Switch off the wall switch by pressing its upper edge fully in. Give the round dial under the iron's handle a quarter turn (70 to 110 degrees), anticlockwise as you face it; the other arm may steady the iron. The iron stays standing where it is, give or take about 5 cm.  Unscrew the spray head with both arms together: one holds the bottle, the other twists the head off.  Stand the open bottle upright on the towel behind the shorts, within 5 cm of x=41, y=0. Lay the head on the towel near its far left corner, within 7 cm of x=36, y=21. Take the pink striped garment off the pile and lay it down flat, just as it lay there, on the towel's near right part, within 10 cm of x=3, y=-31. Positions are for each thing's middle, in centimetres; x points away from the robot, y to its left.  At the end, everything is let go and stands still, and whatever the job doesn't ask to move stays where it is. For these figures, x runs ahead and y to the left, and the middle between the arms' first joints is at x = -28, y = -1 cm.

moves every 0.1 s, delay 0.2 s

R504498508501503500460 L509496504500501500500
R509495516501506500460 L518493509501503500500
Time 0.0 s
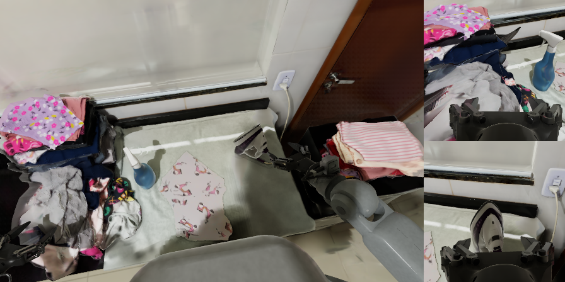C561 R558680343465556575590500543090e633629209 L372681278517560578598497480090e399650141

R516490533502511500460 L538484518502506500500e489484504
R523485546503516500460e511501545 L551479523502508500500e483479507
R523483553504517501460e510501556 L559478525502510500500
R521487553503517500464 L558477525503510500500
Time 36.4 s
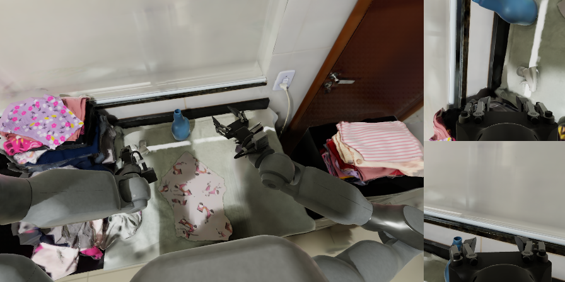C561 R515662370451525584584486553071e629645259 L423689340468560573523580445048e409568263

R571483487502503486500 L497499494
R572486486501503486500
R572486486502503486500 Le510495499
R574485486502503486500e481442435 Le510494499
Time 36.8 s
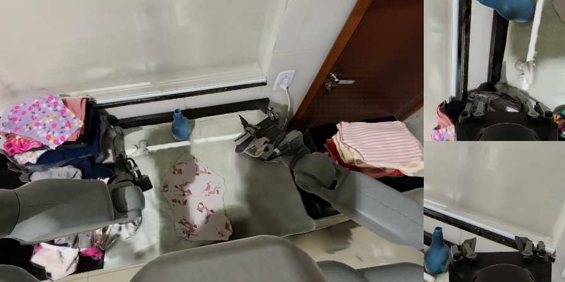C561 R539655365455529585581472552071e633616236 L422688338468560573523580445048e412564259

R575485486502503486500e478457439
R575481484502503486500
R572484481500502486500
R571485477498500483500
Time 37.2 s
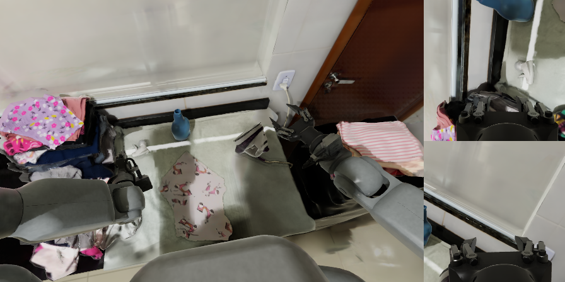C561 R561651360460534585575458551071e628598216 L422688338467560573523580444048e413563259

R570486473496498481500
R570486470496497480500
R569486469496497480500
R568487468495497481500e479490477
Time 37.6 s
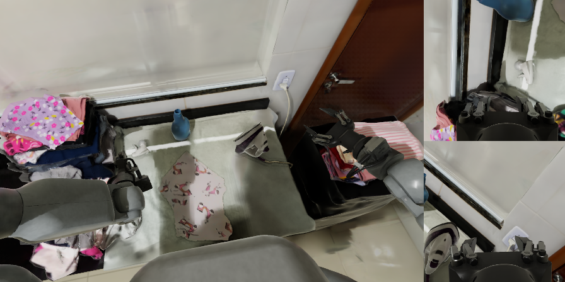C561 R585647350465546581559443558071e618587200 L422688338467560573523580444048e413563259

R566487468495496481500e483494482
R563491469496496481500
R561496468496496481500
R559505464492495483500
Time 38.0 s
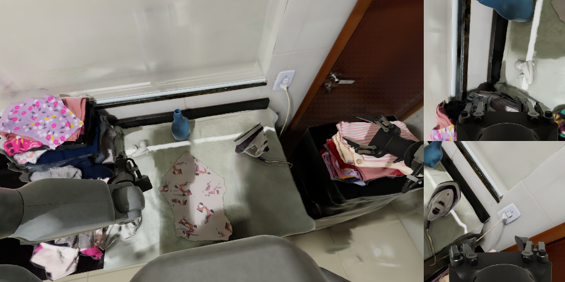C561 R609644338473560575536434566071e611583193 L422688338467560573523580444048e414563259

R558511462489494485500
R555519463488493486500
R552525463488493486500
R538522472490495490500
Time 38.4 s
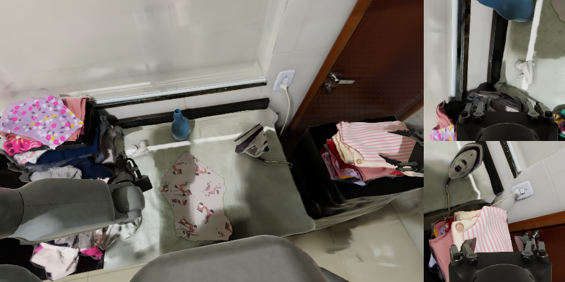C561 R631648324481574564512437576071e609582192 L422688338467560573523580444048e414563259

R526515481493497494500e512514500
R513507491497498497500e510515498
R504500501
hold
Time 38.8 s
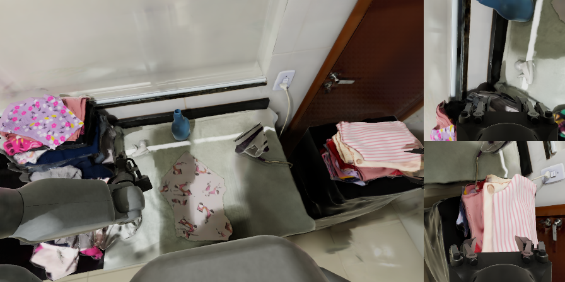C561 R643655315486582555500444583071e610583193 L422688338467560573523580444048e414563259

hold
hold
hold
hold
hold
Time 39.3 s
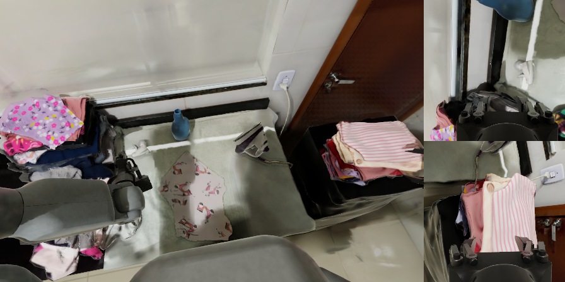C561 R643655315486582556500444583071e611584193 L422688338467560573523580444048e414563259

hold
R500502501498501501460
R500504503497501501460
R500508506494500501469
R500511509492500501488e516505520
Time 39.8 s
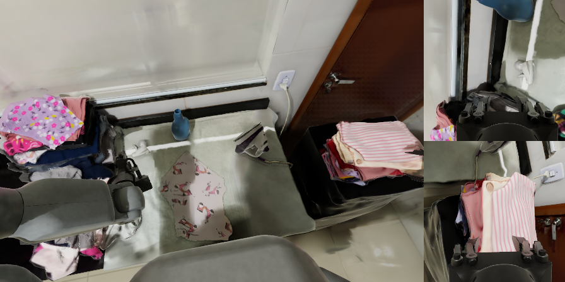C561 R643656316486583554501445584042e613584195 L422688338467560573523580444048e414563259

R500513511491500501500e518507524
R497513513492499502500
R498513511492499502500
R499513509493500502500
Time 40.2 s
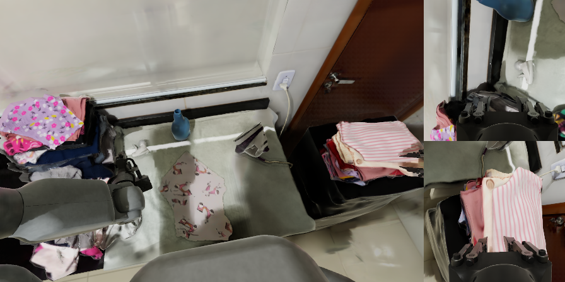C561 R643660319485588545502455589030e617585202 L422688338467560573523580444048e414563259

R500511506496500501500
R499510503
R500508501
R499506500
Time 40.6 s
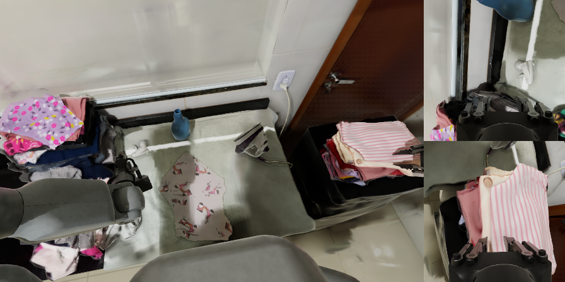C561 R643664322484590540502460592030e619585209 L422688338467560573523580444048e414563259

R499504500
R498502500
R498502500
R498502500
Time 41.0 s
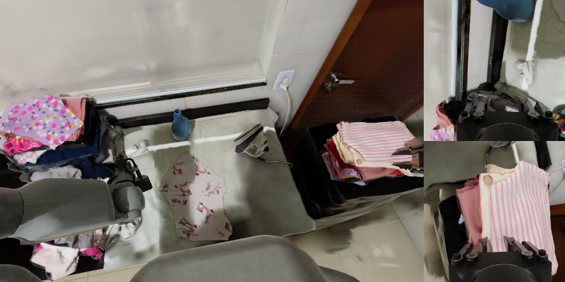C561 R644665322484591539503461592030e620585209 L422688338467560573523580444048e414563259

R498502500
R499501500
R499501500
R499501500500500500469
R499501500500500500469
R500500500500500500480
R501499499500500500489
R501499499500500500489
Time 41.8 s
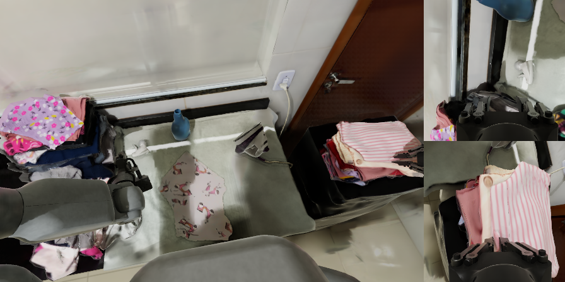C561 R643666322484591539502461592011e620585209 L422688338467560573523580444048e414563259

R501500499500500500489
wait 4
R500492500501500500490
R500485500503501501490
R498468502507501503490
R497454502509502504490
R490444503510503508490
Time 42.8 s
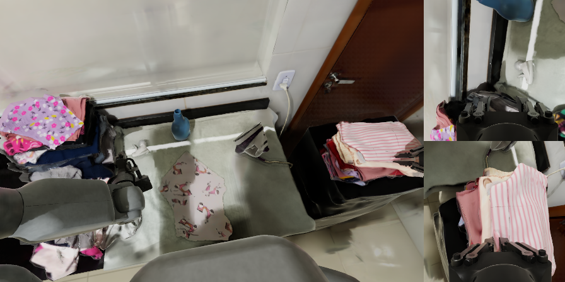C561 R642661322481589542504458591011e619585207 L422688338467560573523580444048e414563259

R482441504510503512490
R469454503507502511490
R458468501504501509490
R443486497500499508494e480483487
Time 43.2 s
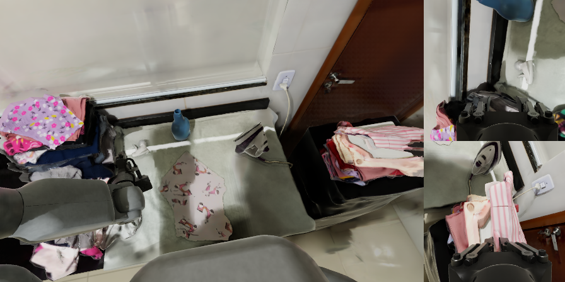C561 R632639323469579553516450585003e615584201 L422688338467560573523580444048e414563259

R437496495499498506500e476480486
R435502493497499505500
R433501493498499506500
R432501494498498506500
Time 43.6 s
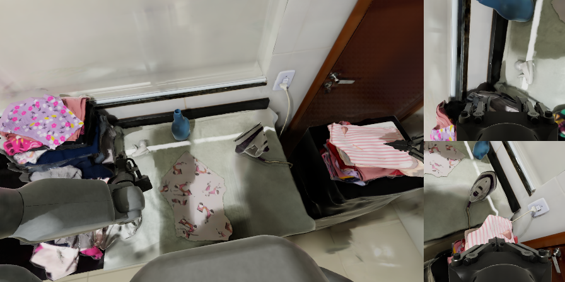C561 R610637321461577551520453586000e610580196 L422688338467560573523580444048e414563259

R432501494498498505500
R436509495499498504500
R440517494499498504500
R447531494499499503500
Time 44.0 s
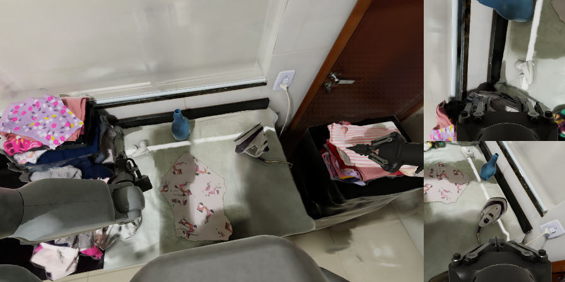C561 R582639318453574548522457587000e605578191 L422688338467560573523580444048e414563259

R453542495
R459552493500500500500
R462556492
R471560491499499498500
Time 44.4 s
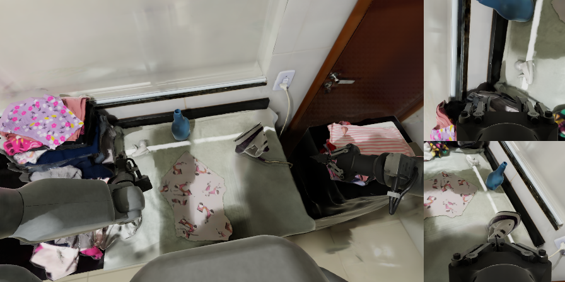C561 R567653317453573549523456587000e604578191 L422688338467560573523580444048e414563259

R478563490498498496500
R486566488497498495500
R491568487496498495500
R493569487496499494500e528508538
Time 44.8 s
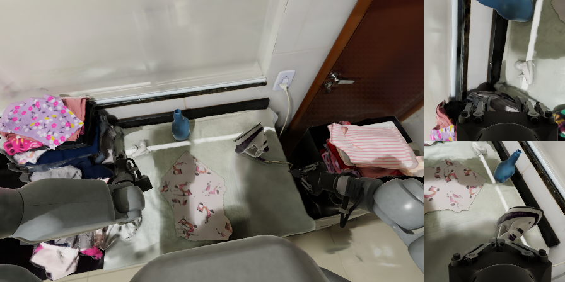C561 R560677314458576549520454587000e609579197 L422688338467560573523580444048e414563259

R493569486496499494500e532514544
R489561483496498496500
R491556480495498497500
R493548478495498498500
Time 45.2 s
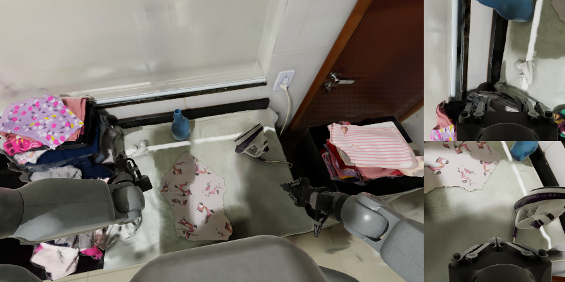C561 R560703311466581547515455588000e618582211 L422688338467560573523580444048e414563259

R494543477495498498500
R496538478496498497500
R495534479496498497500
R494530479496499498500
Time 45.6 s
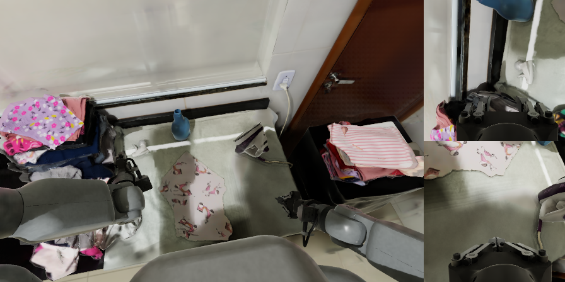C561 R561720304470585543510458590000e624587224 L422688338467560573523580444048e414563259

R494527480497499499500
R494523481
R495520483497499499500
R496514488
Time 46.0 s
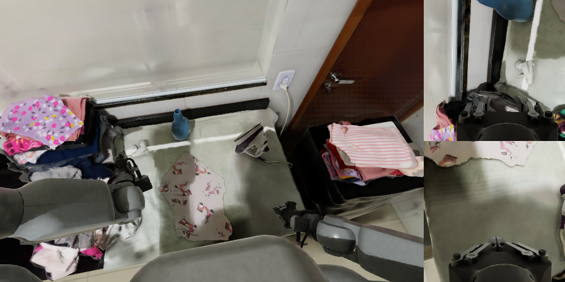C561 R560731296472587539508461592000e627592231 L422688338467560573523580444048e414563259

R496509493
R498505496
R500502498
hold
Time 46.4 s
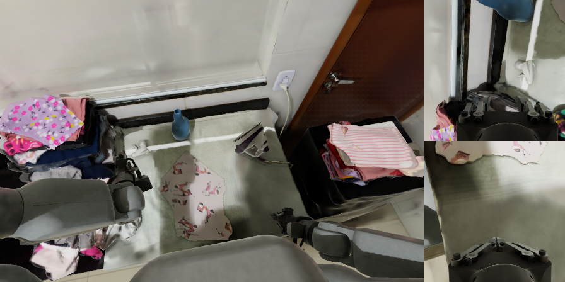C561 R559735293472589537507463593000e629595234 L422688338467560573523580444048e414563259

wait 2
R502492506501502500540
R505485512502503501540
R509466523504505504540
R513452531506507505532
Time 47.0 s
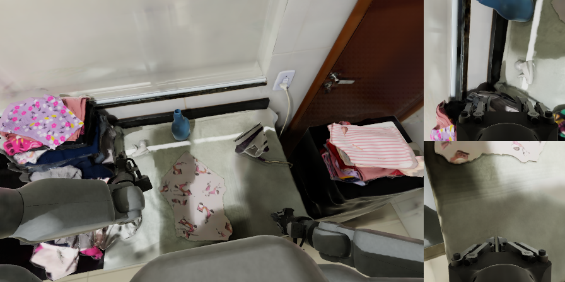C561 R559731295471588538511463592033e626591230 L422688338467560573523580444048e414563259

R519437535507508504520
R517430533507508504510
R513426526507505502500
R506427518505502501500
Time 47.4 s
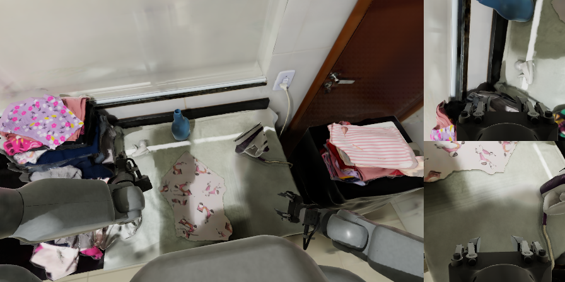C561 R563708306468583546524460588058e617581214 L422688338467560573523580444048e414563259

R500430511505501500500e464492444
R496432507505501500500e466500447
R504436509505501501500
R514439512505501500500
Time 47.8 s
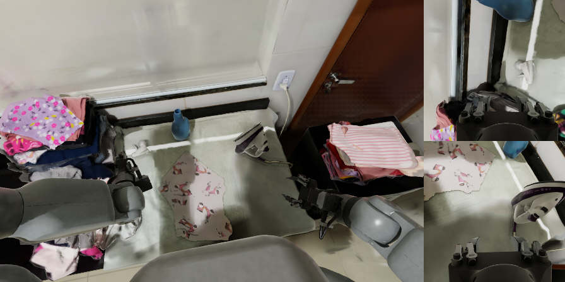C561 R562685309466580549526458587058e606576197 L422688338467560573523580444048e414563259

R529444514504502498500
R536448512503501497500
R546453508502501495500
R552456505501501494500
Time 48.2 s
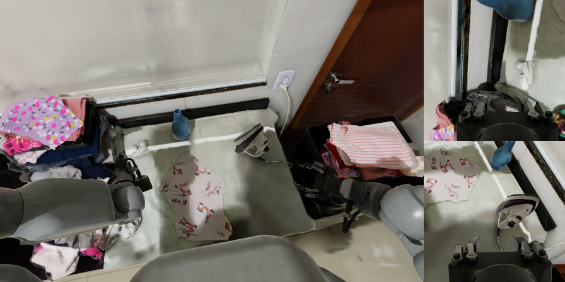C561 R569664312466579552526455586058e599576186 L422688338467560573523580444048e414563259

R556464502501501494500
R558470501501501495500e504503500
R560483498501501494500e507505500
R560491498502501492500
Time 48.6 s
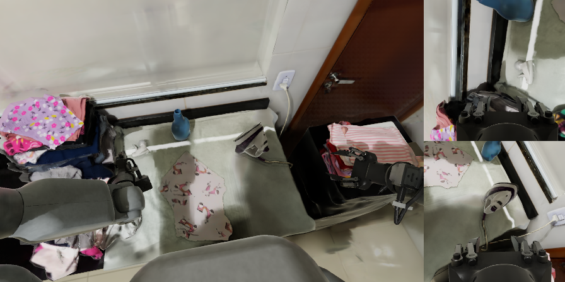C561 R594649314474581552522452585058e597576184 L422688338467560573523580444048e414563259

R560503495502502491500
R561510494502502490500
R560515493502501491500
R558516493502501492500
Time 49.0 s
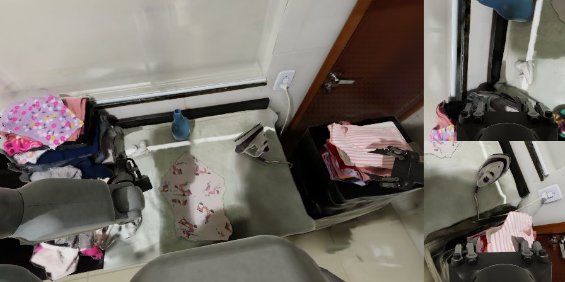C561 R616650312485582554517448584058e600578185 L422688338467560573523580444048e414563259

R544512496502501494500
R529508498501501496500
R513503500
R504501500
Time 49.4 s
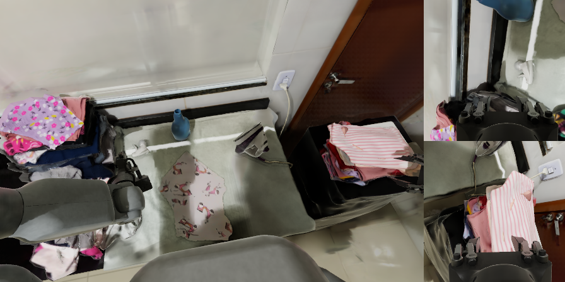C561 R634655311493582556512445582058e602581185 L422688338467560573523580444048e414563259

hold
hold
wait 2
R499501503499500500471
R498503504498500501471
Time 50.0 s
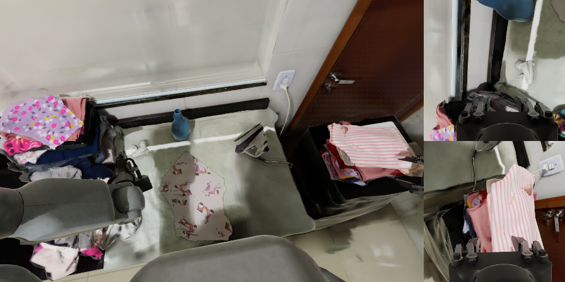C561 R635655311494582556512445582055e604581186 L422688338467560573523580444048e414563259

R495508507495499502479
R494512508492498502495
R493513510491498502500
R493513511492498503500
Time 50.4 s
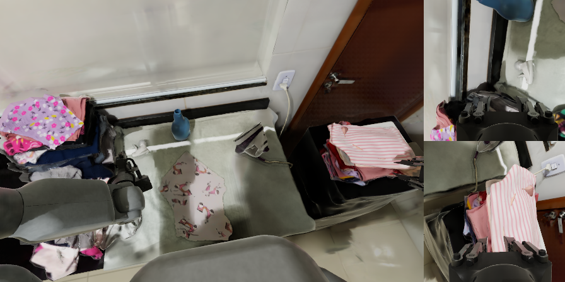C561 R634658313492585551512450586030e606580190 L422688338467560573523580444048e414563259

R493513510492498503500
R495514509492499502500
R496512507496499501500
R497511504
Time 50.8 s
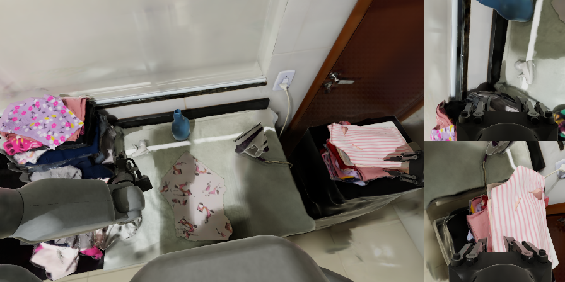C561 R632662317488590542512460591030e609578199 L422688338467560573523580444048e414563259

R499509501
R498507500
R498504500
R499502500
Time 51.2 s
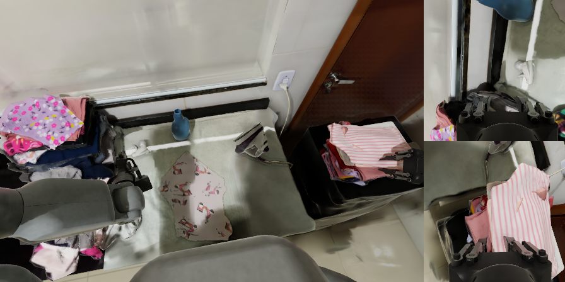C561 R631665318488590541511460591030e611577202 L422688338467560573523580444048e414563259

hold
hold
R499501499499500500469
R499501500499500500469
R499501500500500500480
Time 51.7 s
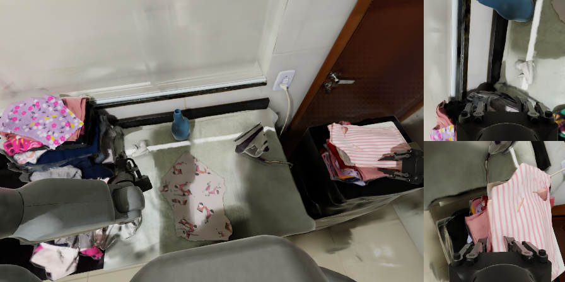C561 R631665318488590541511460591020e611578202 L422688338467560573523580444048e414563259

R500501499500500500489
R499500499500500500489
R500500500500500500489
hold
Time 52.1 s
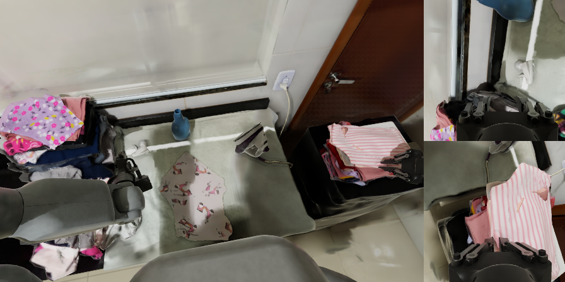C561 R631666318488591541511461591011e611577202 L422688338467560573523580444048e414563259

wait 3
R500497500
R500494500
R500488500501500501490
R501482500
R503478501503501500490
R503478502503501500490
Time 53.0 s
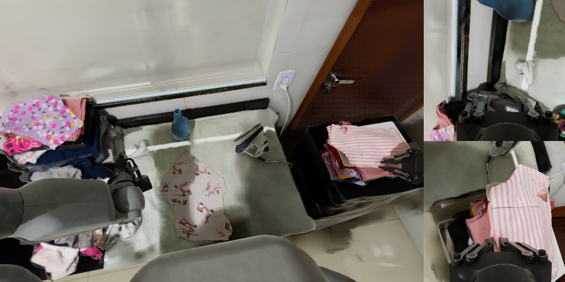C561 R630662317486590541512461591011e611577202 L422688338467560573523580444048e414563259

R503483501
R503487501
R502492501
R502495501
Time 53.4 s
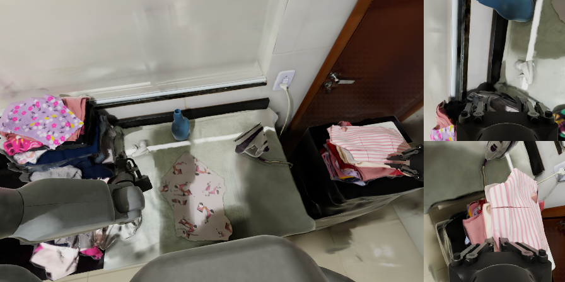C561 R630657318486590542512459591011e610577201 L422688338467560573523580444048e414563259

R502497501
R502497501
R502497501
R501498500
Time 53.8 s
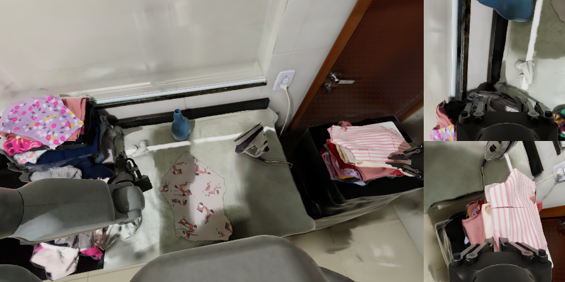C561 R631656318486589543512459590011e609577200 L422688338467560573523580444048e414563259

hold
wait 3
R499495501501500500490
R499489501
R499478502502500501490
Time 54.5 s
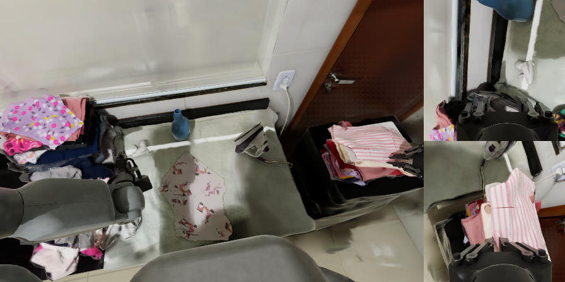C561 R631656318486589543512459590011e609576200 L422688338467560573523580444048e414563259

R498469503
R498466503502500501490
R498466503502500502490
R495469503
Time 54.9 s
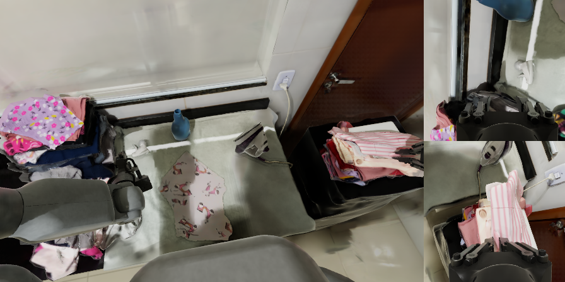C561 R629643318484588545513457589011e607575200 L422688338467560573523580444048e414563259

R492472503502500501490e487487503
R484476502502499502490e484485501
R480480499501499502490
R468486499501499503490
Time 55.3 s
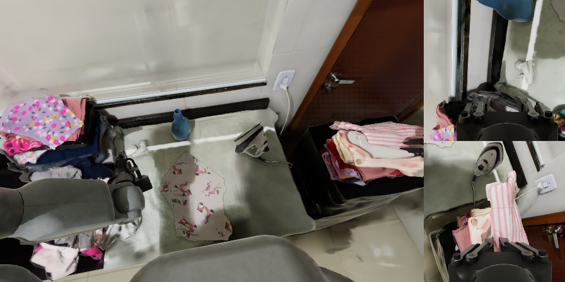C561 R624632319480586547514455588011e604572199 L422688338467560573523580444048e414563259

R458492499501499504490
R452499499501498504490e482492490
R452502499501498504490e481492490
R451509497500498506490
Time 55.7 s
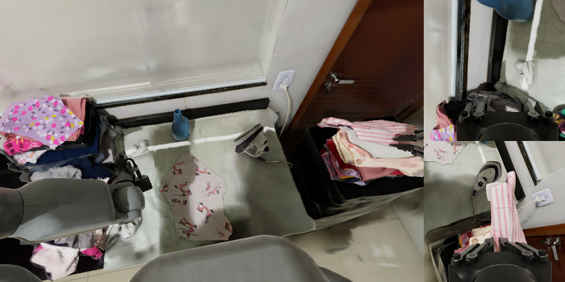C561 R610629319475584548515454588011e600570197 L422688338467560573523580444048e414563259

R449513498500497508490
R448517498500497509490
R448520498500497509490
R451526497500497508490
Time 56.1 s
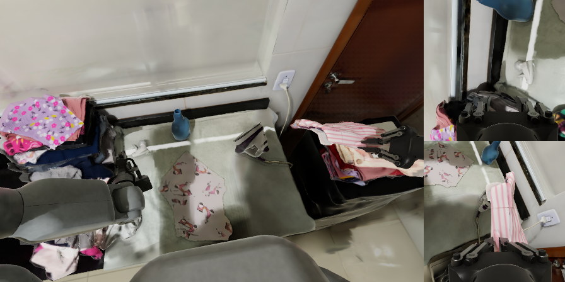C561 R590633318465581547517456588011e596569193 L422688338467560573523580444048e414563259

R454530497500498506490
R458537496500499504490
R460543495
R464547494500500501490
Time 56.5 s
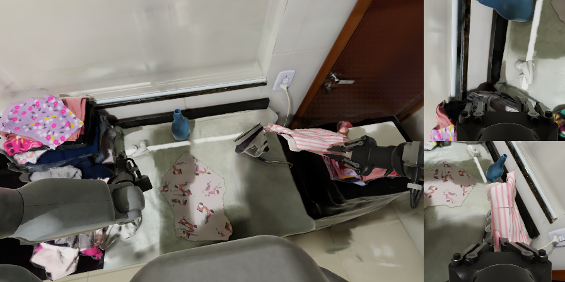C561 R571646317458577547519457588011e597571192 L422688338467560573523580444048e414563259

R466549494
R472552492499499500490
R478555491498499499490
R485557490497499498490
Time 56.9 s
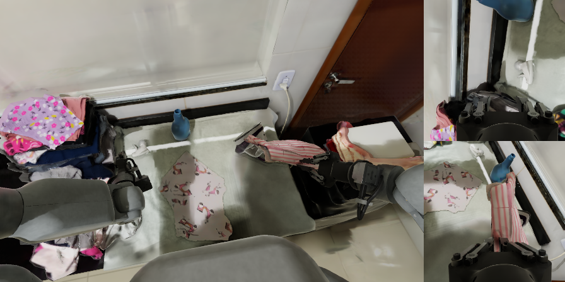C561 R561665316459577549519455587011e600571195 L422688338467560573523580444048e414563259

R490558489497498498490e525506527
R493559488497498498490e529510531
R492559489497499498490
R492559487497499498490
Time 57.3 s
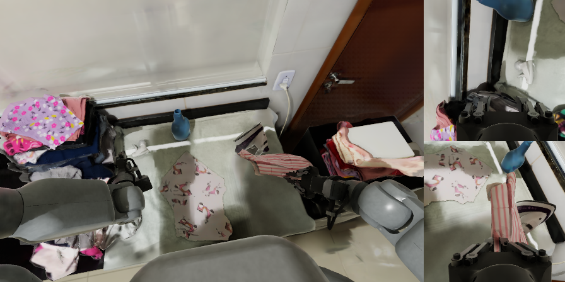C561 R560684314462579548516455588011e606572204 L422688338467560573523580444048e414563259

R491559485497499499490
R492553482496499499490
R491548479495498499490
R493542478496498498490
